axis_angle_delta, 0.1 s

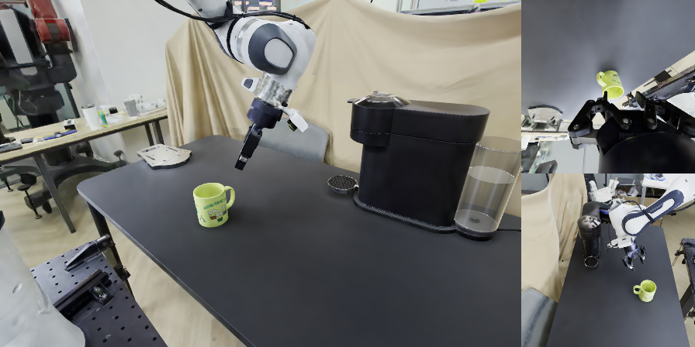R 510 98 174, -41 27 -87, -72 -69 12, 64. Camera 89 -421 472, 61 65 -45, 71 -71 -6

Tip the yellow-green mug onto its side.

position: 2.1 3.3 -3.0; rotation: 0.23 0.11 0.97 24.5; gripper: 6.2
